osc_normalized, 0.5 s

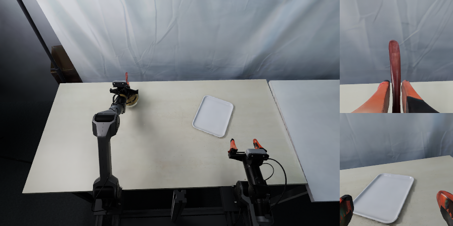R 183 -295 212, 99 -1 -15, -3 -100 -9, 100. L 635 288 88, 97 -4 -24, -4 -100 -2, 10. Camera -182 48 1021, 54 -2 -84, -2 -100 1

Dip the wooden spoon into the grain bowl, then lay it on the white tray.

[0.000, 0.000, 0.000, 0.000, 0.000, 0.000, -1.00, -0.091, -0.274, 0.301, 0.034, 0.067, -0.116, 1.00]
